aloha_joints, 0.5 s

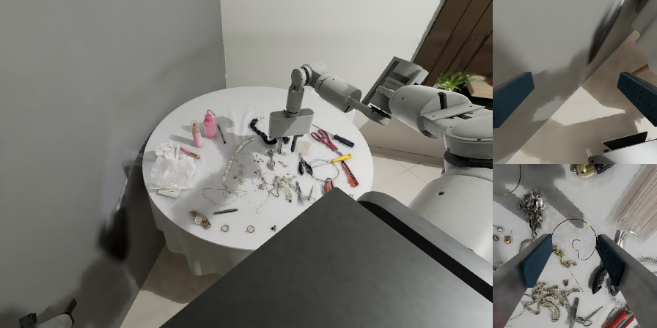R joints -34 44 47 -46 60 89 19, 494 -607 45, 0 1 -100, -46 -89 0, 49. L joints -80 -92 115 -98 19 45 -18, 502 304 -61, 70 -15 -69, -20 -98 1, 94. Torso joints 238. Base. Head -38 47. Camera 47 -38 719, 53 -43 -73, -63 -78 0
[-1.397, -1.614, 2.006, -1.708, 0.328, 0.786, -0.316, 1.00, -0.588, 0.763, 0.818, -0.811, 1.044, 1.550, 0.326, 0.52, 0.238, 0.000, 0.000, 0.000, -0.671, 0.820]

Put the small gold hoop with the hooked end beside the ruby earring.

[-1.397, -1.614, 2.006, -1.708, 0.329, 0.786, -0.316, 1.00, -0.704, 0.639, 0.775, -1.208, 1.138, 1.584, 0.631, 0.46, 0.238, 0.000, 0.000, 0.001, -0.670, 0.819]
